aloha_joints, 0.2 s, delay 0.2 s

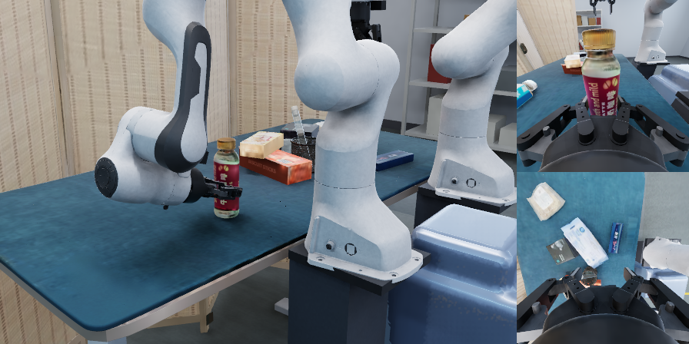R joints 0 -40 1 -155 -1 112 45, 322 -250 300, -3 -2 -100, -100 -2 3, 85. L joints 7 30 31 -143 -61 91 135, 300 267 63, 6 -94 -32, -100 -6 -3, 52. Camera -563 1081 481, 65 -69 -30, -73 -69 0
[0.118, 0.530, 0.537, -2.502, -1.060, 1.589, 2.364, 0.62, -0.003, -0.705, 0.019, -2.697, -0.010, 1.961, 0.778, 1.00]

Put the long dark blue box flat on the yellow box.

[0.123, 0.530, 0.543, -2.496, -1.051, 1.583, 2.364, 1.00, -0.026, -0.722, -0.094, -2.827, 0.000, 2.079, 0.693, 1.00]
